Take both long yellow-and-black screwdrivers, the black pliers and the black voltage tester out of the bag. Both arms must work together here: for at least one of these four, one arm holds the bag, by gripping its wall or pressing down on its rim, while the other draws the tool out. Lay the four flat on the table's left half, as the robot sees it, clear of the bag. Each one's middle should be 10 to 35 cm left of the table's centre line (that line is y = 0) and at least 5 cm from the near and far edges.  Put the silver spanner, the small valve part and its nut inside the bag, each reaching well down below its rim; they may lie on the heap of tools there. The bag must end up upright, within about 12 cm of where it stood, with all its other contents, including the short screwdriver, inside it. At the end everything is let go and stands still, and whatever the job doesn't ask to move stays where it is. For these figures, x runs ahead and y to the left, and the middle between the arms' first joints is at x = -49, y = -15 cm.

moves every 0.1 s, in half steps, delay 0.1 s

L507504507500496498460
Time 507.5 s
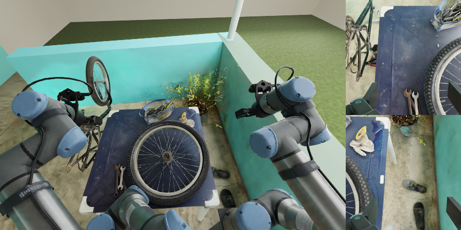C549 R588643372496589546599499510087 L409639359497587549600500507087

L512510516498494498460
L529522538495484495460
L540532553493476491460
L561546576492464485470
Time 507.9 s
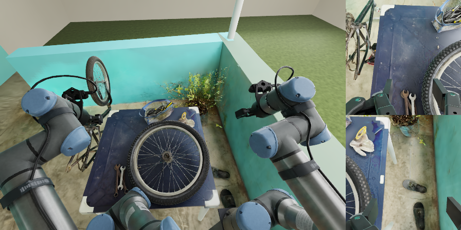C549 R588643372496589546599499510087 L411640361495588548599499511054

L571554589490458483477
L581560602489452481491
L581558604487450480500
L581558604487446480500
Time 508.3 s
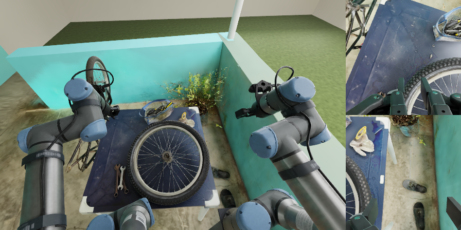C549 R588643372496589546599499510087 L423650377493591541593491536024

L583560604487446478500
L583560604487444480500
L583560604487444478500
L583560604485444478500
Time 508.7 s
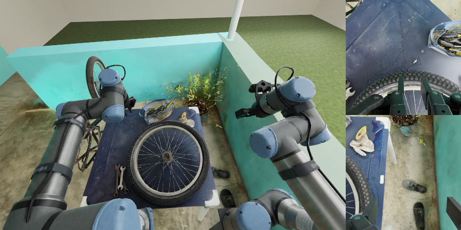C549 R588643372496589546599499510087 L438661396494595531573483566024

L583560604485444478500
L583560604485444478500
L583560604487442478500
L583560604487444478500
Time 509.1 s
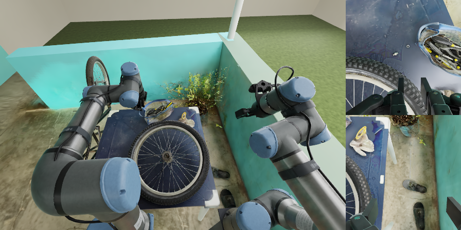C549 R588643372496589546599499510087 L455673417499598519538483591024

L585560603487444480500
L585562603485446480500
L585562603485446480500
L583560602487450480500
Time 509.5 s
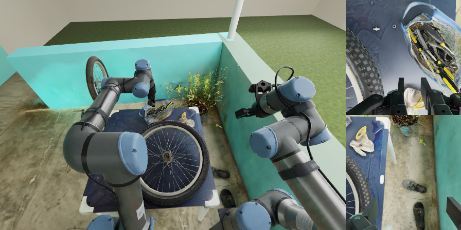C549 R588643372496589546599499510087 L470684437507599512501488599024

L580560600487452482500
L570552585490460483500
L560546572492468487500
L541530547495480491500
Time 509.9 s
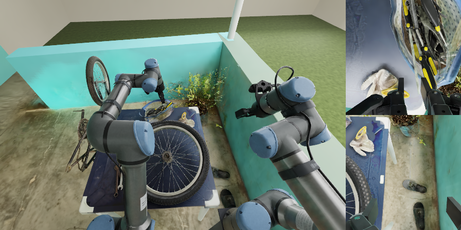C549 R588643372496589546599499510087 L484694454515599508472497596024

L527520533495486495500
L512508513498494498500
L507506505
hold
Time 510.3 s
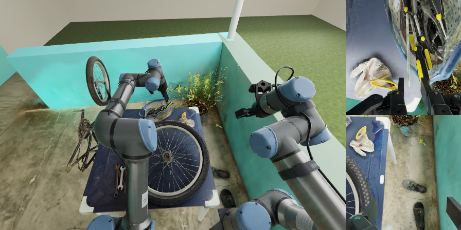C549 R588643372496589546599499510087 L488697459518598507464500593024

hold
hold
L506512501505500489500
L512524502509500477500
L521546505513498464500
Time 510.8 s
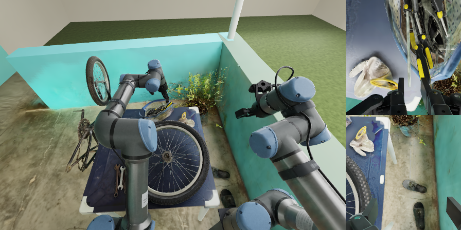C549 R588643372496589546599499510087 L490699460522597508464500593024

L528560510516498457500
L526558511512500470500
L519542507506500485500
L513530506
